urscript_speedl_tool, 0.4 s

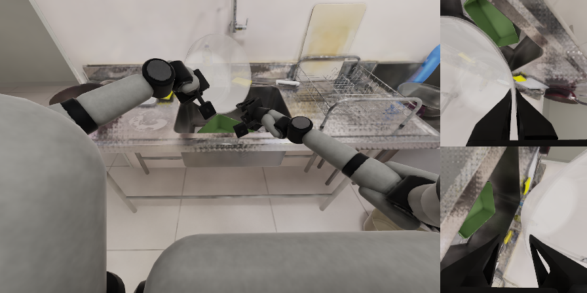R 77 408 583, -57 34 75, -38 -92 12, 53. L -103 323 556, -13 75 65, -82 29 -50, 6. Base. Camera 795, -1 72 69, 100 1 0

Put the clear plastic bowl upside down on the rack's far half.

speedl(in_tool([0.011, 0.006, 0.101, 0.00, 0.04, -0.01]), a=5) # right
rq_move(152) # right
speedl(in_tool([0.000, 0.000, 0.000, 0.00, 0.00, 0.00]), a=5) # left
rq_move(255) # left
set_base([0.000, 0.000, 0.000])
